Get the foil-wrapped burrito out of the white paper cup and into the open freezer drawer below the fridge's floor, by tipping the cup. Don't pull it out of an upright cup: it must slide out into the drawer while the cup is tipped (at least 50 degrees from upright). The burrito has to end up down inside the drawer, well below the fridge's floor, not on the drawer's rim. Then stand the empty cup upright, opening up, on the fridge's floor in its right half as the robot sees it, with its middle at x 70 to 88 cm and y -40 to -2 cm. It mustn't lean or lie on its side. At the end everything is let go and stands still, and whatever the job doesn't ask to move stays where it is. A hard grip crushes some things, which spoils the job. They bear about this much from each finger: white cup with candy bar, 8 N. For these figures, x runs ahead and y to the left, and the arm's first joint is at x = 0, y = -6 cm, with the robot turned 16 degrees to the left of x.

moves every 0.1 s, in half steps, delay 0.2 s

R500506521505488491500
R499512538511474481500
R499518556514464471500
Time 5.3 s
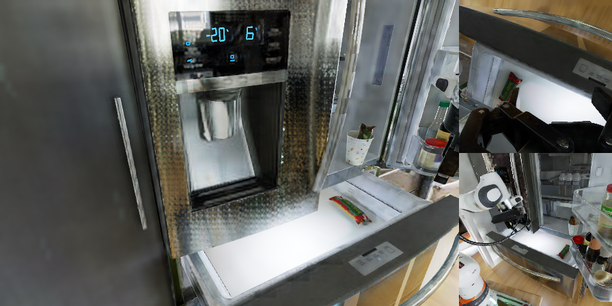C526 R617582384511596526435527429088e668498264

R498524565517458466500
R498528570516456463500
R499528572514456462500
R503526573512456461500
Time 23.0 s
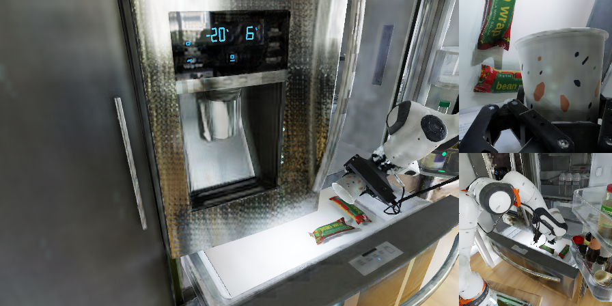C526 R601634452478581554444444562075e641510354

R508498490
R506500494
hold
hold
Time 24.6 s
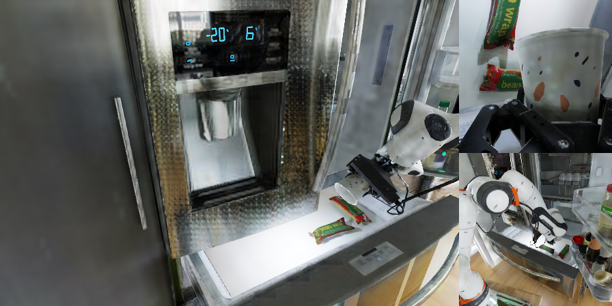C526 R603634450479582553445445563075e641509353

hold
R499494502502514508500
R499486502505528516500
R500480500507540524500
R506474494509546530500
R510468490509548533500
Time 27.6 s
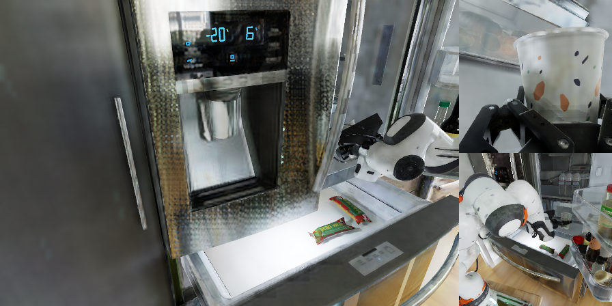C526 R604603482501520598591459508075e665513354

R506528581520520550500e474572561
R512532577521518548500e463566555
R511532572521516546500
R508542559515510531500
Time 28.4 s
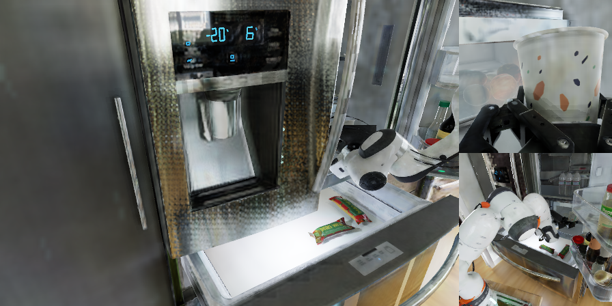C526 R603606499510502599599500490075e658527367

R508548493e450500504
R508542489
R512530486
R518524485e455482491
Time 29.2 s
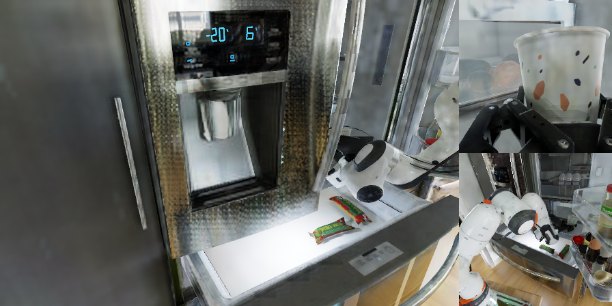C526 R601613498508499600600501492075e648528368

R528522481494508499500e474484490
R530520487494508499500e477486492
R528518486495508497500
R526516487493508496500
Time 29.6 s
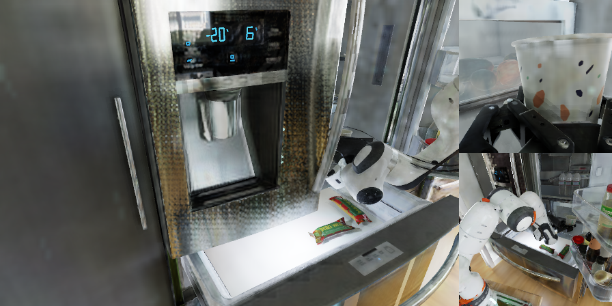C526 R601614497508499600600502492075e645527368

R527518488492508498500
R522516489494506499500
R513512493
R505508496
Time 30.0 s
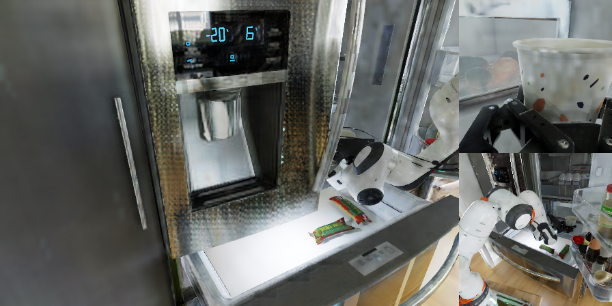C526 R602615497510500600600501490075e643526367

R500506500
R497504501
R496502503
R496502503
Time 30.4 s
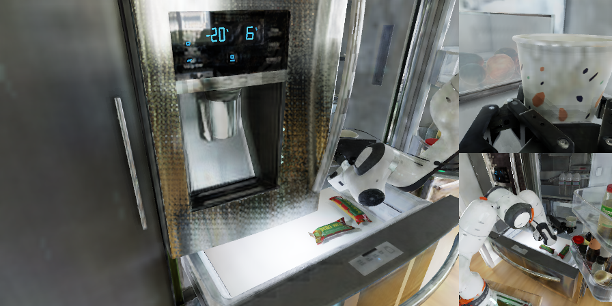C526 R604616495511501599599500489075e643525367

hold
hold
hold
R499500502500500500513
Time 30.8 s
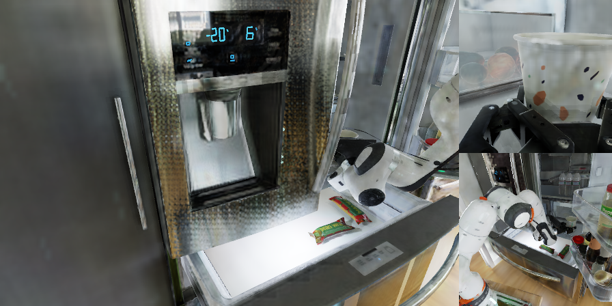C526 R604616495511502599599500489075e643525367

R499500502500500500513
R499500490500500500511
R497500480e473482487
R494494449e463464473
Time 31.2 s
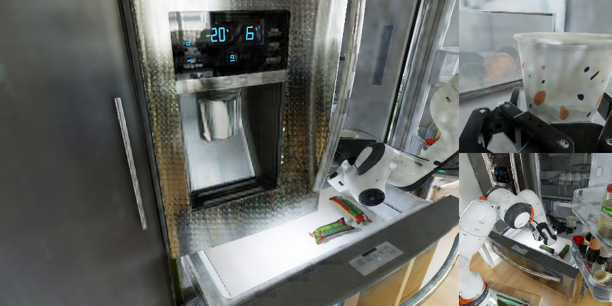C526 R604616495511502599599500489087e642525366

R490488422
R490484422
R495460409
R503442399
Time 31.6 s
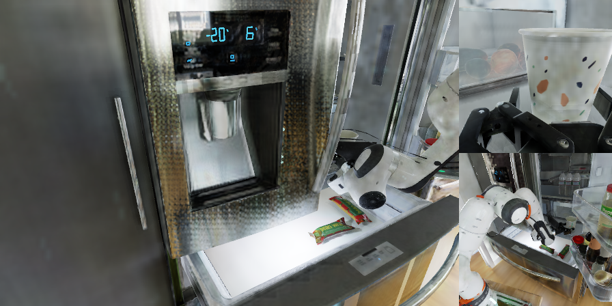C526 R602617490511504599599501489088e639522364

R505412404e477408410
R502388412e478400394
R502404435
R503436456
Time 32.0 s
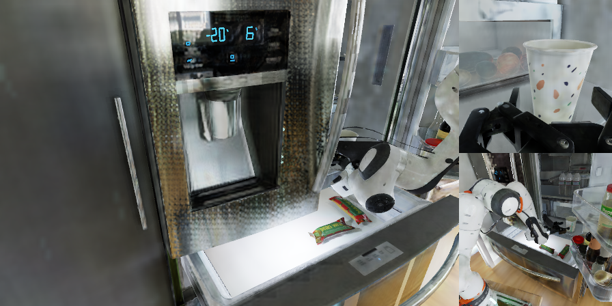C526 R601610480511504599599501489088e636513357

R508472473
R510498485
R508508490
R502508492
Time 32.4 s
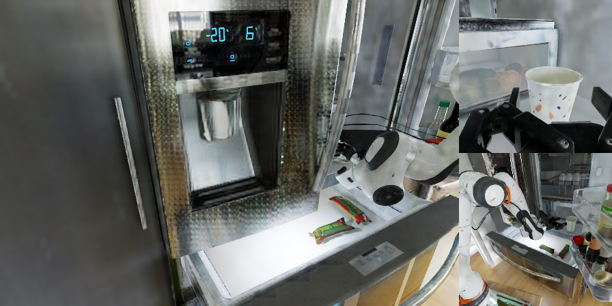C526 R601599474511502599599501489088e634505347

R498504495
hold
R497496501
R497496501
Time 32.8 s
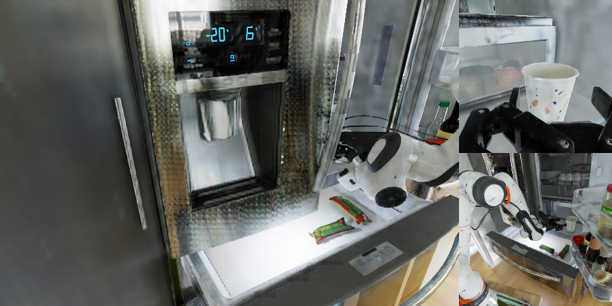C526 R602601473511503599599501489088e634505347

R499496502
R499496502
R499496502
hold
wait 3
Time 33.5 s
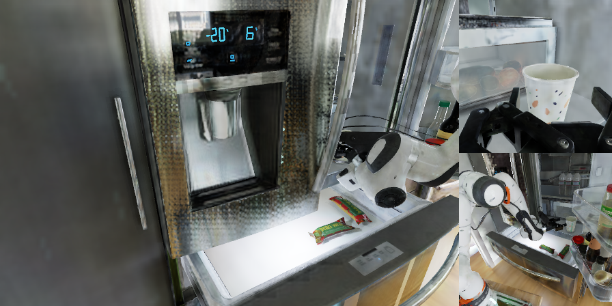C526 R602600473511502599599501489088e634505347

hold
hold
hold
hold
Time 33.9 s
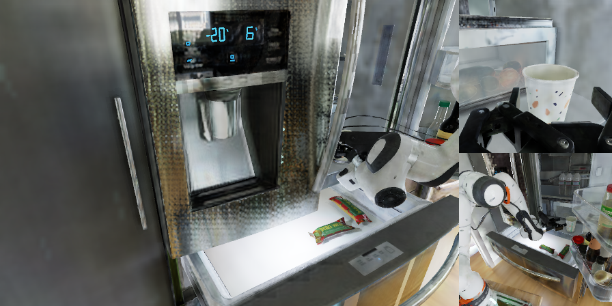C526 R601600473511502599599501489088e634505347

hold
hold
hold
hold
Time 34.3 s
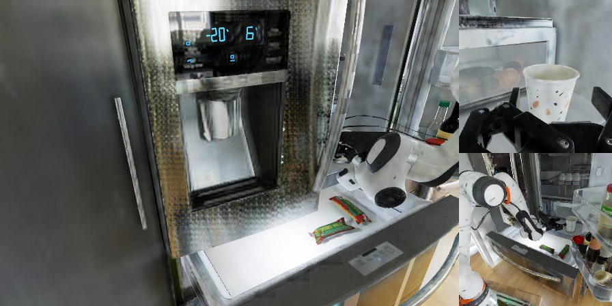C526 R601600473511502599599501489088e634505347

hold
hold
hold
hold
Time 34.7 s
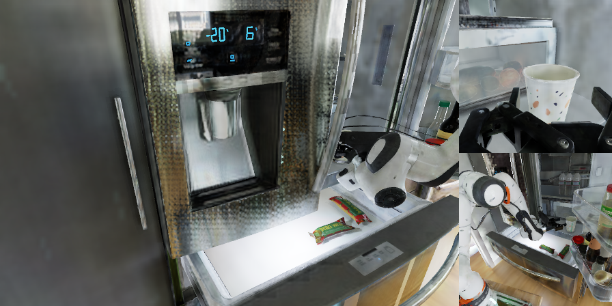C526 R601600473511502599599501489088e634505347

done
